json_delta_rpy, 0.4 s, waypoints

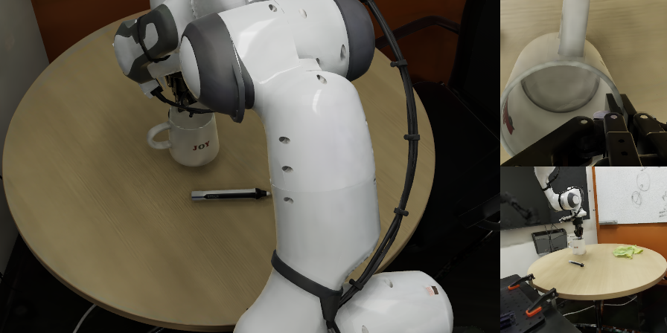R 636 210 137, 7 4 -100, 88 46 8, 6. Camera -371 120 1168, 63 -3 -77, -5 -100 0

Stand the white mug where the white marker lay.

{"arm": {"position": {"x": 12.1, "y": 3.5, "z": -31.8}, "rotation": {"roll": -0.8, "pitch": 0.9, "yaw": -6.7}, "grip": 0.00}}
